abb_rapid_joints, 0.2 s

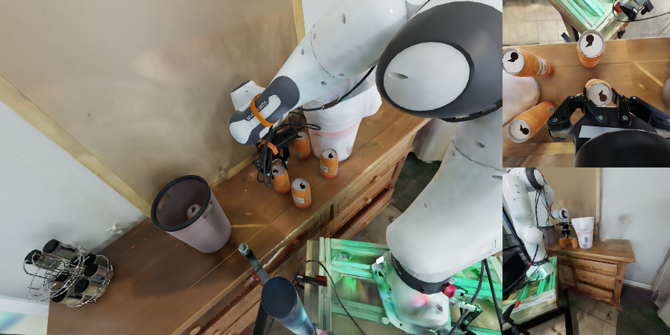R joints 31 7 26 -126 -1 117 14, 400 -251 107, -18 19 -96, 73 69 0, 57. Camera 229 228 725, 34 -60 -73, -94 -21 -27
MoveAbsJ [31.2,7.0,25.8,-125.6,-0.6,116.6,14.4], vmax, fine, tool0;
g_MoveTo 57.4;

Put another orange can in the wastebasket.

MoveAbsJ [30.8,4.4,25.9,-123.1,1.6,111.4,15.3], vmax, fine, tool0;
g_MoveTo 16.7;
